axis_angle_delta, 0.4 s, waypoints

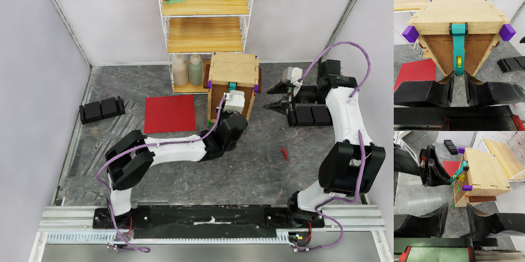R 338 -208 250, 27 91 -31, 95 -20 24, 49. L 341 -84 188, 98 -13 -17, -14 -99 -1, 24. Camera -189 12 955, 50 2 -87, 0 -100 -3

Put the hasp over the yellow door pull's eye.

right position: -0.1 0.1 0.0; rotation: -0.39 -0.87 0.31 0.2; gripper: 5.1
left position: 2.1 -0.4 -0.9; rotation: -0.10 -0.99 -0.06 3.3; gripper: 2.2
